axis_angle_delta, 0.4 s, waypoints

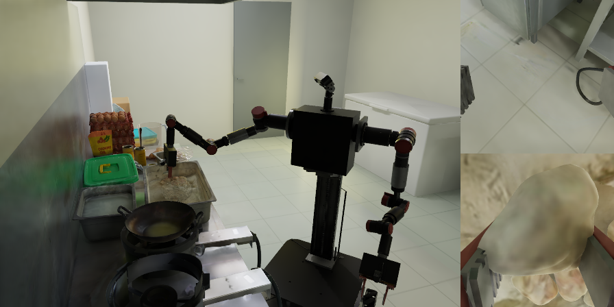R 428 -738 132, 7 -6 -100, -61 -79 1, 34. L 554 391 -92, 75 1 -66, 1 -100 0, 70. Base. Head -56 41. Camera 1765 481 901, -80 -49 -34, -52 85 0

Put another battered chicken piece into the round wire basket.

right position: 0.2 0.2 0.5; rotation: -0.59 -0.58 -0.57 0.6; gripper: 3.2
left position: 0.0 0.0 0.0
base: 0.0 0.0 0.0
